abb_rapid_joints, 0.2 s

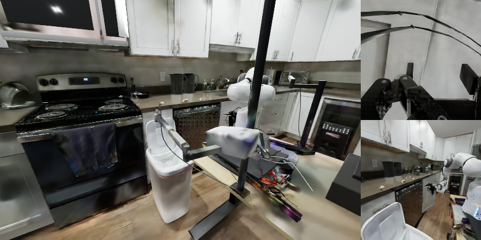R joints -64 68 6 -94 140 108 -90, 514 -569 -195, 92 -39 -1, 7 14 99, 64. Camera -461 827 323, 77 -54 -34, -58 -82 0
MoveAbsJ [-63.7,67.6,5.5,-93.8,140.0,108.1,-90.2], vmax, fine, tool0;
g_MoveTo 64.0;

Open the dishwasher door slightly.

MoveAbsJ [-60.7,48.9,2.9,-108.7,134.2,119.4,-92.6], vmax, fine, tool0;
g_MoveTo 51.6;
